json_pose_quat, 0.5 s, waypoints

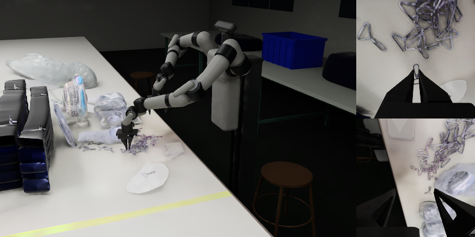R 306 -189 152, 0 -1 -100, 100 -3 0, 89. L 523 11 50, 0 -1 -100, -93 37 0, 10. Camera 857 1705 830, -31 -89 -34, -94 33 0
{"right": {"position": [0.306, -0.189, 0.152], "rotation": [0.005, 0.716, 0.698, -0.005], "gripper": 0.089}, "left": {"position": [0.523, 0.011, 0.050], "rotation": [0.005, 0.563, -0.826, 0.004], "gripper": 0.010}}

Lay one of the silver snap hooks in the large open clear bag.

{"left": {"position": [0.524, 0.012, 0.072], "rotation": [0.004, 0.563, -0.827, -0.003], "gripper": 0.000}}
